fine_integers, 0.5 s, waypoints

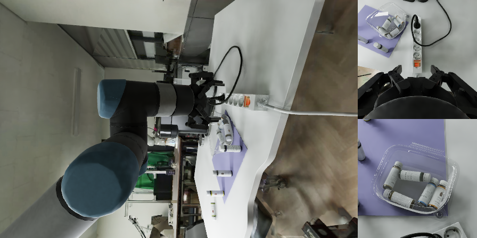R 410 -322 131, 40 14 -91, 33 -95 -1, 85. Camera -27 -500 283, 87 48 -9, -6 -8 -99
40958,-32224,13068,-29515,-4939,-6535,8484

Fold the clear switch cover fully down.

40954,-32402,13483,-29596,-4913,-6487,8500
